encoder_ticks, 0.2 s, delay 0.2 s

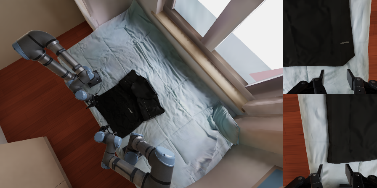R joints 44 -65 -145 -68 97 42, -82 -229 150, 1 -18 -98, 100 3 0, 49. L joints -166 -64 -145 -67 92 12, -67 207 154, 0 10 -99, -100 -2 0, 50. Camera 247 -220 1318, 11 18 -98, 86 -52 0
2550,1312,397,1276,3150,2523,49,161,1319,399,1287,3090,2190,50

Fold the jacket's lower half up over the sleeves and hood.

2550,1312,397,1276,3150,2523,50,96,1304,398,1301,3082,2126,50
